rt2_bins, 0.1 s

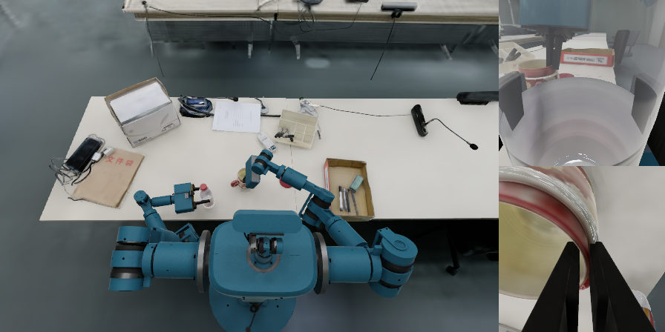R 481 60 127, 3 31 -95, -100 -2 -3, 6. L 383 250 162, 18 -98 1, -98 -18 0, 62. Camera -139 45 1469, 47 0 -88, 2 -100 1

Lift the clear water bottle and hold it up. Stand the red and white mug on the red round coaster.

0 128 128 128 128 128 128 255 128 128 128 128 128 128 181
